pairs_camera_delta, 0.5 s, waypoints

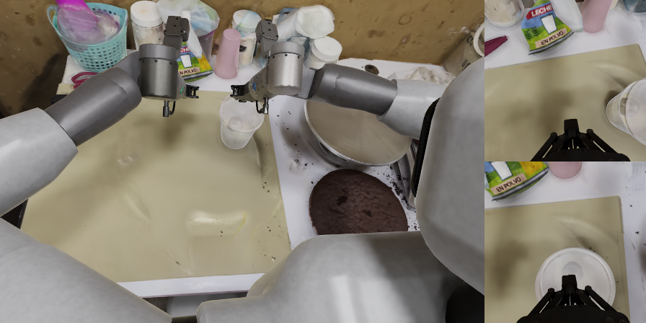R 0 -155 780, -29 0 96, 95 7 29, 0. L -141 -159 745, -2 -9 100, 100 7 3, 0. Camera 725, 18 -51 -84

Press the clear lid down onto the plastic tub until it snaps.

R: position x=-11 y=+1 z=+15 rotation rx=-0.1 ry=+0.0 rz=-0.2 | L: rotation rx=-0.1 ry=+0.0 rz=+0.0
